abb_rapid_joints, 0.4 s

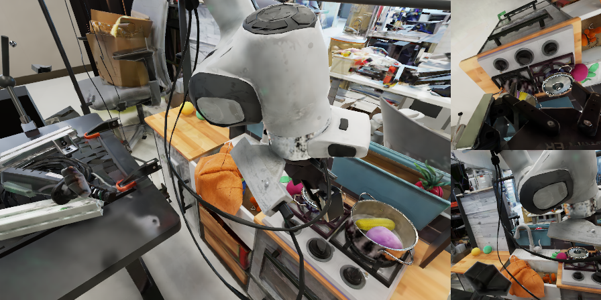R joints -39 43 4 -109 31 172 -47, 558 -416 286, 35 -12 -93, 32 95 0, 89. Camera 238 -545 633, 50 63 -60, 79 -62 1
MoveAbsJ [-38.8,42.6,3.8,-109.1,30.6,172.2,-46.9], vmax, fine, tool0;
g_MoveTo 88.6;

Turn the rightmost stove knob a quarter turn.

MoveAbsJ [-38.9,43.0,3.9,-108.7,30.6,172.1,-47.1], vmax, fine, tool0;
g_MoveTo 88.8;
